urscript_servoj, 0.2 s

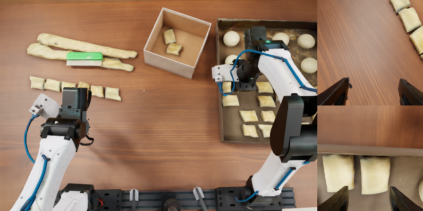R joints 0 112 81 -56 -7 -91, 370 -229 64, 3 13 -99, 100 1 3, 44. L joints -4 67 40 -42 -35 -55, 243 329 126, 32 55 -77, 85 -53 -2, 52. Camera 38 27 919, 29 0 -96, -2 -100 -1
servoj([0.0023, 1.9582, 1.4082, -0.9820, -0.1270, -1.5890]) # right
rq_move(137) # right
servoj([-0.0660, 1.1756, 0.6984, -0.7358, -0.6162, -0.9582]) # left
rq_move(115) # left

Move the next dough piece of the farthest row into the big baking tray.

servoj([0.0700, 1.8979, 1.5211, -1.0868, -0.1210, -1.5127]) # right
rq_move(133) # right
rq_move(113) # left
